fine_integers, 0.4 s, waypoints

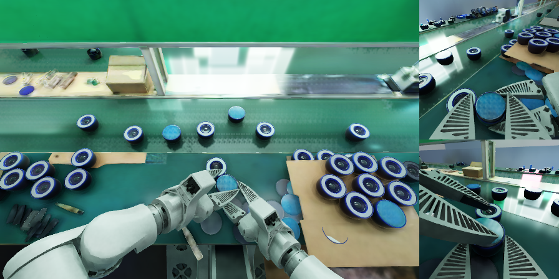R 440 2 25, 72 45 -53, 53 -85 1, 69. L 452 14 77, 49 -62 -62, -79 -61 -1, 68. Camera 286 63 593, 52 0 -85, 0 -100 0
44016,202,2488,-24360,-7068,-13560,6877,45221,1441,7718,22623,-11264,11132,6803

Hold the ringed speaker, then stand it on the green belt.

44007,190,2491,-24355,-7075,-13560,6539,44820,1534,7925,22634,-11246,11012,6733
